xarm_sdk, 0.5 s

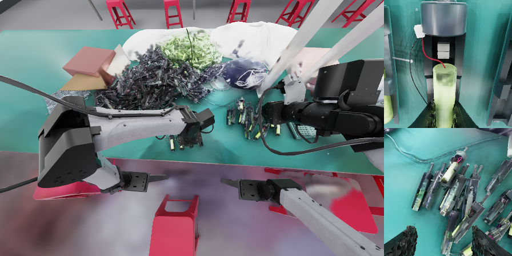R 284 -268 216, 61 14 -78, 22 -97 1, 46. L 197 20 29, 0 -1 -100, 26 -97 0, 14. Camera 48 -14 563, 39 5 -92, 6 -100 -3
right.set_servo_cartesian([284.3, -267.7, 216.2, 179.6, -38.5, 13.2])
right.set_gripper_position(417)
left.set_servo_cartesian([196.7, 20.3, 29.1, 179.7, 0.3, 15.1])
left.set_gripper_position(123)

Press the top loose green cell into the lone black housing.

right.set_servo_cartesian([284.3, -267.4, 216.1, 179.6, -38.5, 13.3])
right.set_gripper_position(414)
left.set_servo_cartesian([196.7, 21.1, 27.2, 180.6, 0.4, 15.2])
left.set_gripper_position(0)
